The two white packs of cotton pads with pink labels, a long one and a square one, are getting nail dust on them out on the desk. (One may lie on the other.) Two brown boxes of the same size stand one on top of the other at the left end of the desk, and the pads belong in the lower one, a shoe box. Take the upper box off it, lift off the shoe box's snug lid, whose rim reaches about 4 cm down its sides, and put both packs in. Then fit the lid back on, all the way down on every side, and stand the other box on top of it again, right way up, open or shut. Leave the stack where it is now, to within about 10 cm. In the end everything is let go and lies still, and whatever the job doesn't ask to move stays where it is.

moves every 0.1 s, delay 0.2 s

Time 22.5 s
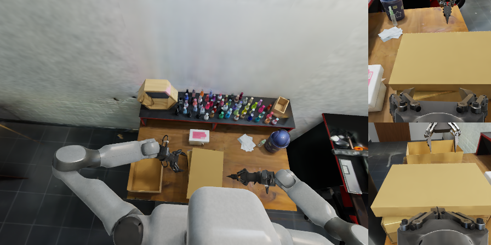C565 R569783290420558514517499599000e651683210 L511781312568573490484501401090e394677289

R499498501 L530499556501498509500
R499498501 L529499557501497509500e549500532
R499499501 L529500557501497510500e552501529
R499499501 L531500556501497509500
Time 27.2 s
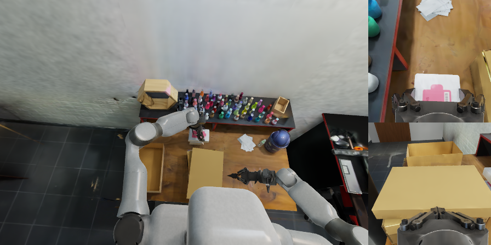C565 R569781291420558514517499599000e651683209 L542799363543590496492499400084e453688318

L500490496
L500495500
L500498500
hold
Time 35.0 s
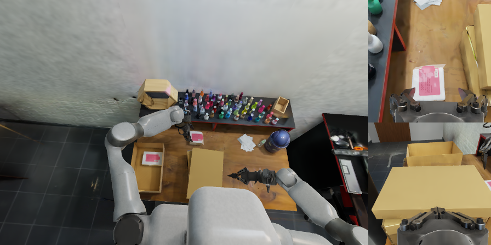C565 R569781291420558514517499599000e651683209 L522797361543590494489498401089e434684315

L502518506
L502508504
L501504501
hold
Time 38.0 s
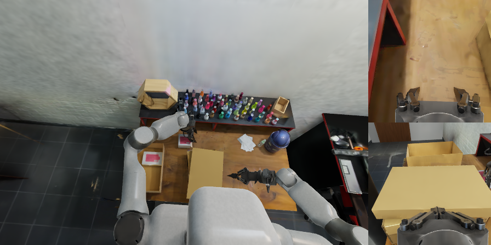C565 R569781291420558514517499599000e651683209 L529818365543590495490499401071e450698316

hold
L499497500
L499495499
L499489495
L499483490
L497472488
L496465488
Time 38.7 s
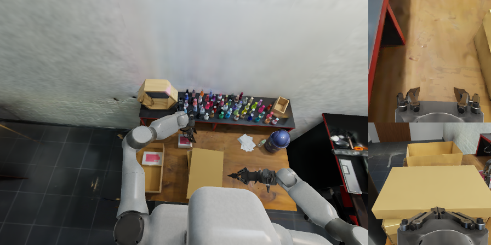C565 R569781291420558514517499599000e651683209 L529816365543590495490499400071e448697316

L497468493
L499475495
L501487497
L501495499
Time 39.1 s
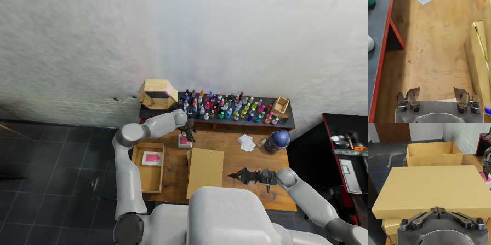C565 R569781291420558514517499599000e651683209 L526804361543590495490499400071e440688316

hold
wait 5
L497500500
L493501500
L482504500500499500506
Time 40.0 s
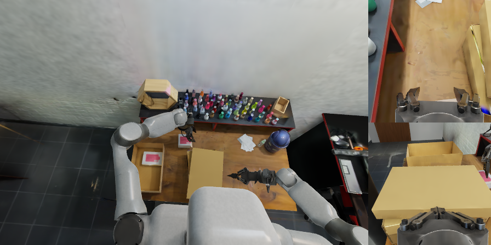C565 R569781291420558514517499599000e651683209 L526801360543590495490499401071e439686316

L474506500500499501506
L465509501500499501518
L463509500500499500515
L463509500500498500510
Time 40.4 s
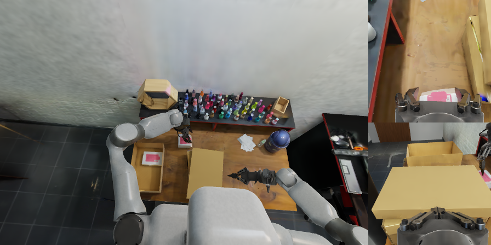C565 R569781291420558514517499599000e651683209 L519803360543590495491499400077e434686314

L468508499
L480506499
L486504500
L495502500
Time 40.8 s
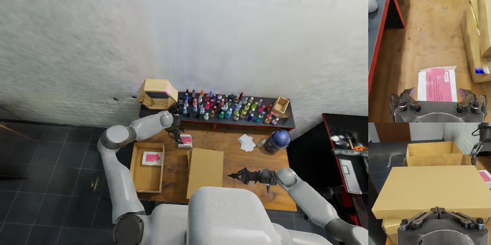C565 R569781291420558514517499599000e651683209 L506806360544590496493499400089e426686312

L497501500
hold
hold
L500502500
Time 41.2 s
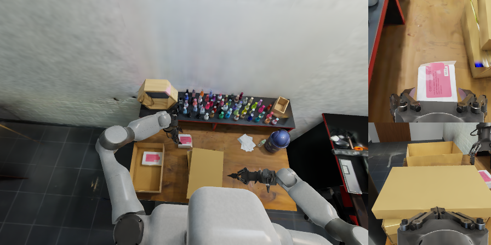C565 R569781291420558514517499599000e651683209 L503807360544590496493499400089e425686311

L501503500
L503507500
L505510500
L505512500500499501500
L506512500
L506512500
L506512500
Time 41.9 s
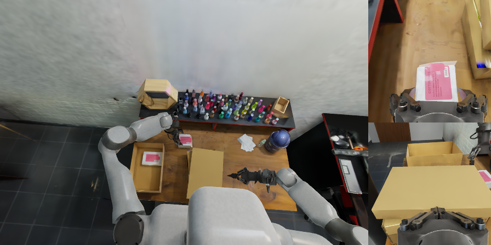C565 R569781291420558514517499599000e651683209 L505810360543590496493499400089e427688312

L506512501
L506511501e512502504
L505510501e511499504
L502509502
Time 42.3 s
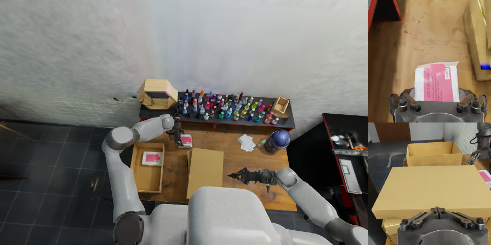C565 R569781291420558514517499599000e651683209 L507815360543590496494498400089e430691313

L501504502501500500481
L500502501501500500481
L500501500500500500485
L499502500500500500490
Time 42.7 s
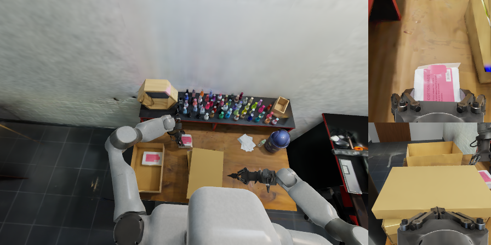C565 R569781291420558514517499599000e651683209 L509817360543590496493499400083e432691314

L499502500500500500490
L499502500500500500490
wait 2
L499499500
L499497500
L498486498
L496476497
L496466496e487472497
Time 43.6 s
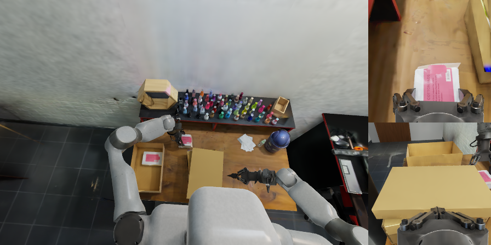C565 R569781291420558514517499599000e651683209 L508816360543590496493499400081e432690313

L496463492e484470495
L496471494
L498480496
L500490497
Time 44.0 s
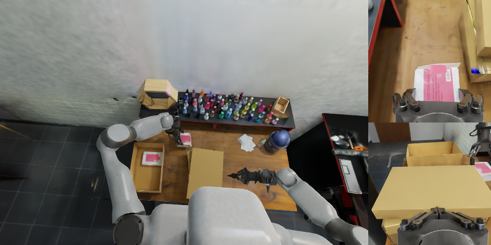C565 R569781291420558514517499599000e651683209 L506805358543590496494499400081e427682312

L501495499
L501498500
L500498500
L500498500
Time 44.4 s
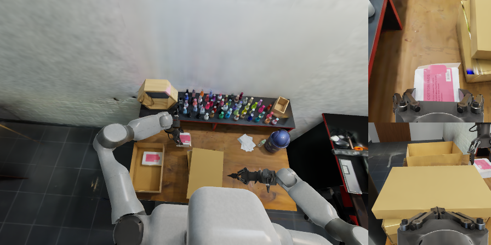C565 R569781291420558514517499599000e651683209 L506802357543590496493499400081e425679311

L500498501
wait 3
L498494499
L495490498
L488478494
L483469489
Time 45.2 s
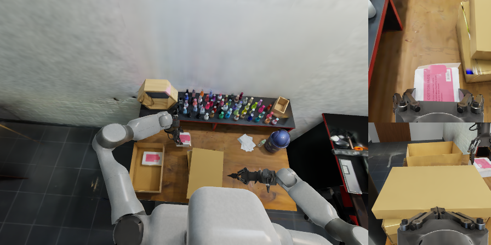C565 R569781291420558514517499599000e651683209 L505800357543590496494499400081e423678310

L476461486
L474459481
L470467475
L469475470
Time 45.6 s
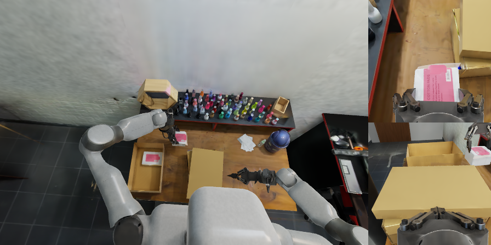C565 R569781291420558514517499599000e651683209 L497787353543590496494499400081e414670305

L465489461499500500490
L465496457e458501461
L464502454e459506458
L466502453
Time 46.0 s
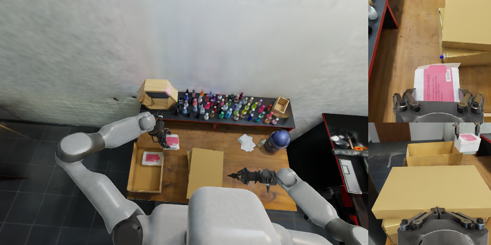C565 R569781291420558514517499599000e651683209 L483778342543590497494499400081e399663292

L465502453
L465502453
L466502454500500500490
L466502455
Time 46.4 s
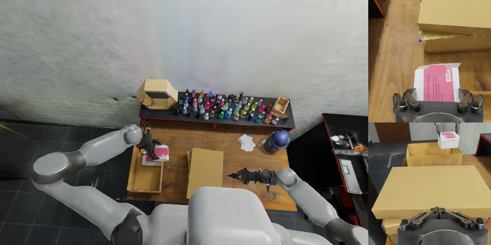C565 R569781291420558514517499599000e651683209 L468779324543590497494499400081e384667272

L469505457
L471508461
L478517470
L484524478
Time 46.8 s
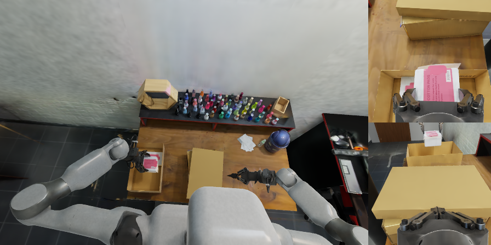C565 R569781291420558514517499599000e651683209 L452781307542591497494499400081e373677248

L488535486
L492545490
L493550493
L493552494
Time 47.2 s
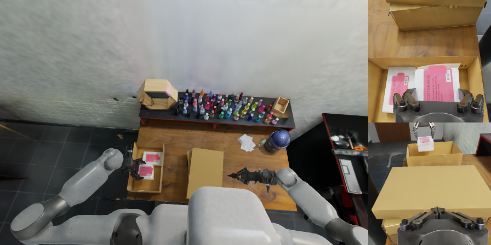C565 R569781291420558514517499599000e651683209 L447789301544590498494500400081e371689234

L493545494
L493537494e510497535
L496525496e506504521
L498517499
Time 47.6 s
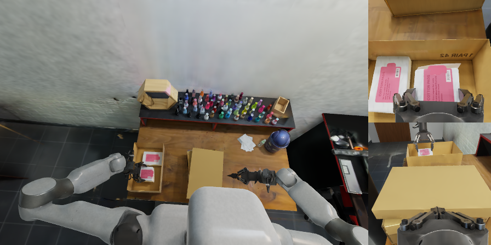C565 R569781291420558514517499599000e651683209 L445810300544590498495500400081e374677255

L499509499499499500508
L499504499
L500501499500500500514
L500500500500501500509
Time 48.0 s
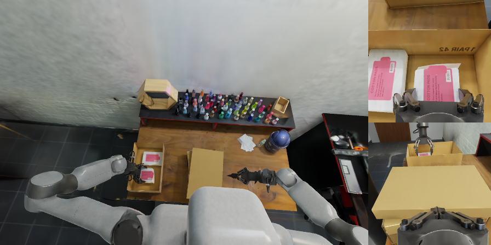C565 R569781291420558514517499599000e651683209 L445815299543590497495499400081e376678261

L500500500500501500507
hold
hold
hold
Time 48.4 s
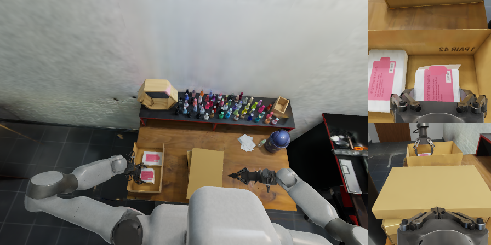C565 R569781291420558514517499599000e651683209 L445815299543590497495499400089e376678261

L500497500
L500494500
L501487500
L501481499
L502482499
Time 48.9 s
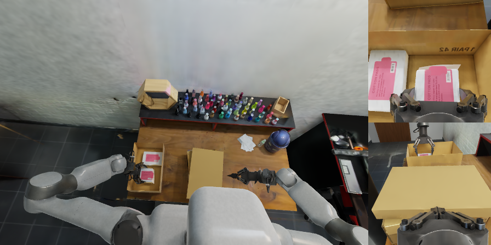C565 R569781291420558514517499599000e651683209 L444814299543590496495499400089e376678259

L502486500
L502493499
L502497500
hold
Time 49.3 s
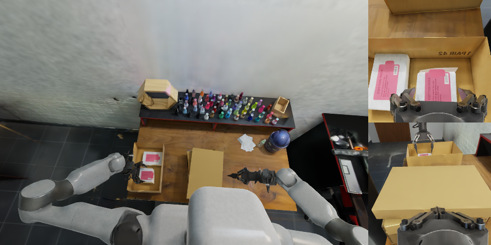C565 R569781291420558514517499599000e651683209 L444808299543590496495499400089e374678252

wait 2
L501493499
L502486499
L505469501
L508456501
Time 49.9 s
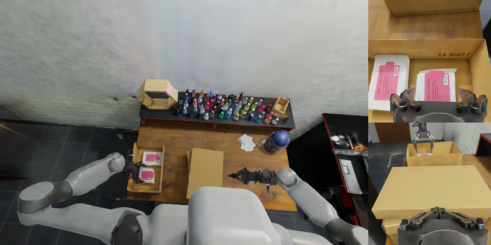C565 R569781291420558514517499599000e651683209 L444807299543590496495498400089e373679251

L522453504502500496500
L533456506502501493500
L547468505500503491500
L557479505500504489500
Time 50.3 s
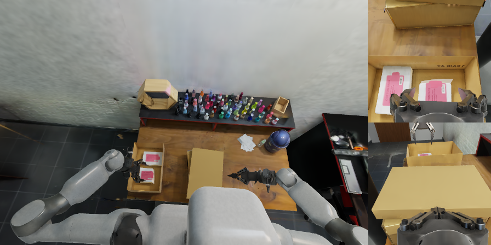C565 R569781291420558514517499599000e651683209 L450790299545589496495498400089e371685238

L559488501499506489500
L561490499498505488500
L560491501498505488500e520488553
L559493502499504489500e521497549
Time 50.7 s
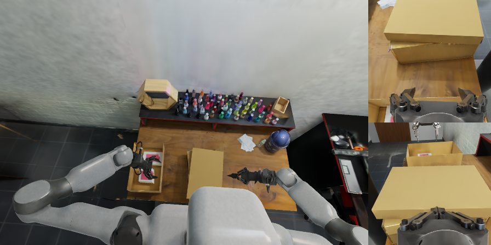C565 R569781291420558514517499599000e651683209 L473781301560580493490499401089e375674255

L554498502499503492500
L550503499499503495500
L541508498
L534509497
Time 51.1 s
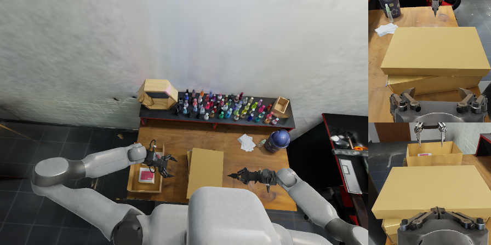C565 R569781291420558514517499599000e651683209 L494778301569571489485499401089e383671273

L522508498e513509519
L515505499e508508511
L507503501
L503501501
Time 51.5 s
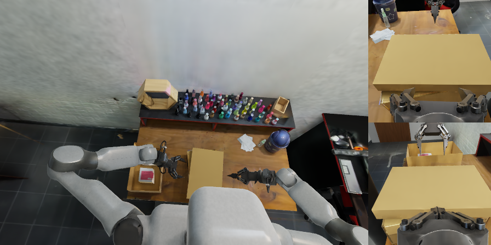C565 R569781291420558514517499599000e651683209 L508782300570570487484499401089e391673286

hold
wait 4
R500503501 L501503500
R499506501 L501506500
R498515500 L503514499
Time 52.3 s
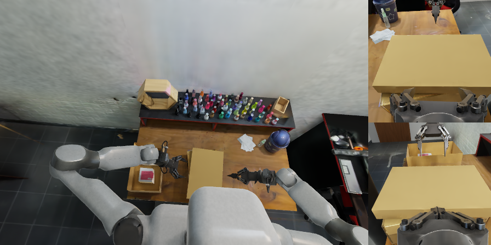C565 R569781291420558514517499599000e651683209 L510782300570570487484499401089e392674287

R497522499 L504521500
R495525498 L506524499
R493525498 L506523499
R491517499 L508514498
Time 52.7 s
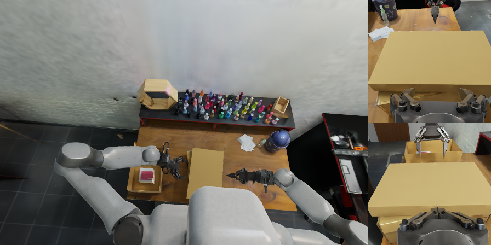C565 R568786292420558515517498598000e651684214 L511788300570570488484499401089e395676290

R489510499 L509507498
R489502500 L511499498
R488498498 L510497497
R489496498 L509494497
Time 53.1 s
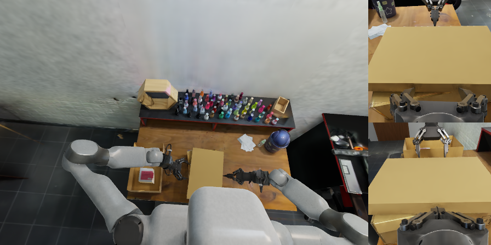C565 R565792293420558515517499598000e652685219 L514793300570570488484499401089e398680294

R488494498 L510493496
R489491498 L510489496
R489487497 L509486496500502497500
R489479497501498502500 L509478496500502497500
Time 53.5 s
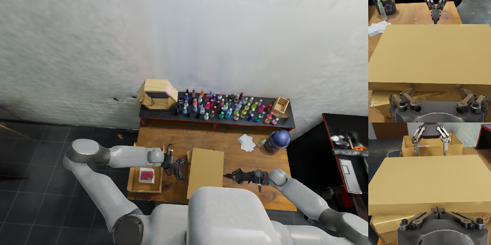C565 R565793293421560515518500598000e652685219 L514794300568572488485498401090e399679295

R489473498501498503500 L509472497501501497500
R489467500501498503500 L510467498501501496500e490492489
R489464499501498502500 L510464497500501496500e489492488
R489469499502499502500 L510469498500501497500
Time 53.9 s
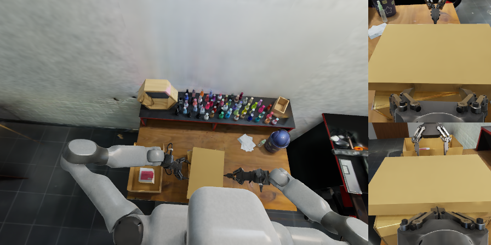C565 R565787293421560514518500598000e651685215 L514788299568572488484498401090e398677294

R489476498502499503500 L510475497501501497500
R489485497501498503500 L509484496500501497500
R488489497500498503500 L508488496500501497500
R488491497500498503500 L508491496500501497500
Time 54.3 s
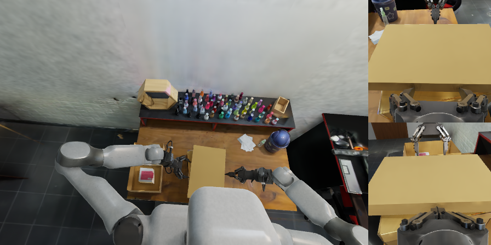C565 R565780293422560515519499598000e651684210 L515781300568572488484498401090e395674291

R488492497501498503500 L508491497500501497500
R488492497501498503500 L508491496500501497500
R488492497500498503500 L509491496500501497500
R488493496500498503500 L509491496500502497500
R488493496500498502500 L509491496500502497500
R489493497501498502500 L509491497501501497500
R488492497501498503500 L509491497501501497500
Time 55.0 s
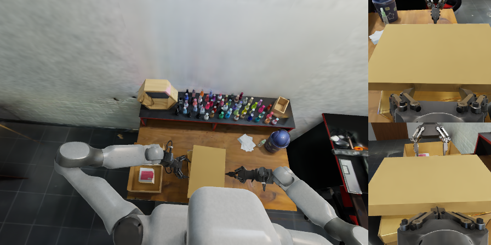C565 R565779293422560515519500598000e651684209 L515781300568572488484498401090e395674290

R488492497501498503500 L509491496500501497500
R488492496501498503500 L508491496500502496500
R488492496501498503500 L509491496500502496500
R488493496500498503500 L509492496500501497500
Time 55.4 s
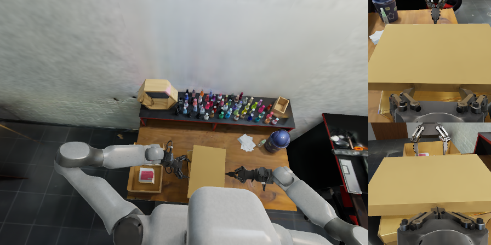C565 R565779293422560516519499598000e651684209 L515781300568572488485498401090e395674290

R488493496500497503500 L508492496500501497500
R488493496500497503500 L508492496500501497500
R488493496501498502500 L509492496500501497500
R488493497501498502500 L509492496500501497500
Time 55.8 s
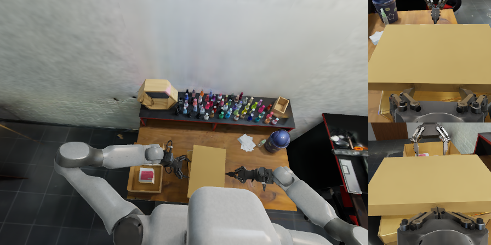C565 R565779293422560515519499598000e651684209 L515780300569572488484498401090e395674290

R488493496500498503500 L508492496500501497500
R488493496500498503500 L508492496500501497500
R488493496500498503500 L509492496500501497500
R482492497500497503500 L503491496500501497500
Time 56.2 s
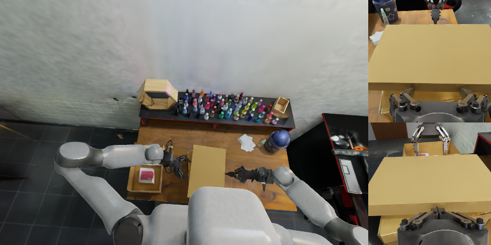C565 R565779293422560516519499598000e651684209 L515780300569572488484498401090e394674290

R477491497500497503500 L497490497500502497500
R461487499501497502500 L482487499501502497500
R450484501501498502500 L471485501501501497500
R440483502501497503500 L462487501
R436485503501496503500 L458489502500500497500
